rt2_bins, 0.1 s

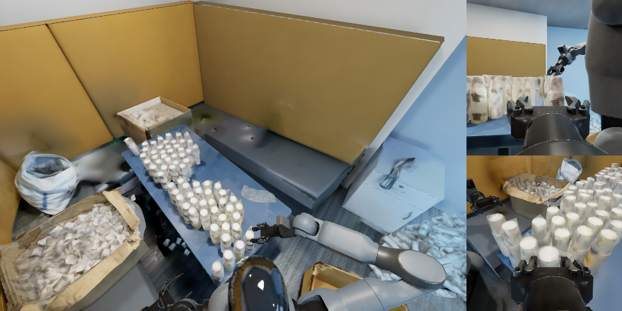R 328 -26 161, 10 76 -64, 99 -13 0, 44. L 138 256 128, 61 -79 10, -79 -61 0, 82. Camera -43 57 1143, 68 -1 -73, 0 -100 0

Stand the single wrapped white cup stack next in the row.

0 128 128 128 128 128 128 191 128 128 128 128 128 128 52
